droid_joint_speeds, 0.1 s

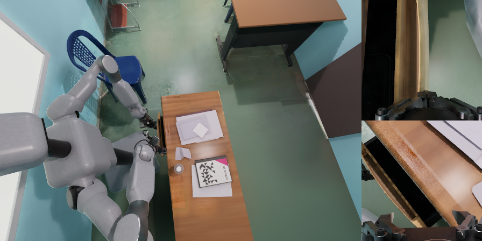R joints -110 -50 65 131 139 -24 32, 359 -100 328, 25 18 -95, 57 -82 -1, 87. L joints -27 -53 110 -108 -34 22 3, 376 81 102, 21 -33 -92, -91 29 -31, 0. Camera 424 -282 1364, 13 26 -96, 90 -44 1

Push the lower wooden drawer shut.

[0.00, 0.00, 0.00, 0.00, 0.00, 0.00, 0.00, 0.00, 0.01, -0.14, -0.08, 0.26, -0.01, -0.12, 0.09, 1.00]
